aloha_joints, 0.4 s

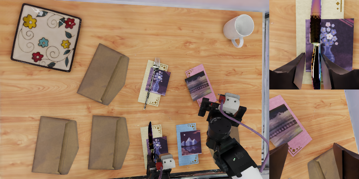R joints 26 89 58 -15 46 6, 379 -255 138, 73 -45 -51, -21 -87 45, 86. L joints -80 115 72 -46 -46 -86, 154 -29 24, 71 10 -70, 13 -99 -2, 31. Camera 448 204 857, -2 -18 -98, 1 -98 18
[-1.404, 1.999, 1.264, -0.801, -0.807, -1.506, 0.36, 0.455, 1.553, 1.005, -0.269, 0.810, 0.107, 1.00]

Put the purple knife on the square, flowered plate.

[-1.401, 2.002, 1.267, -0.777, -0.801, -1.501, 0.36, 0.455, 1.553, 1.005, -0.269, 0.810, 0.107, 1.00]
